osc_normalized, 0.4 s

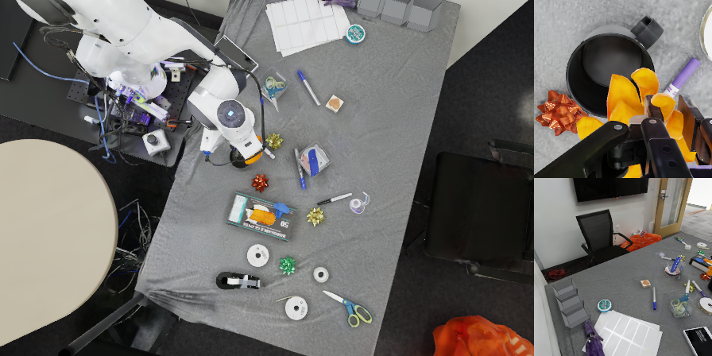R 436 -145 173, -1 2 -100, -11 99 3, 19. Camera 601 -371 1312, -4 12 -99, 96 30 0

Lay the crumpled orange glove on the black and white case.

[-0.139, 0.259, 0.001, 0.004, 0.006, 0.001, 1.00]
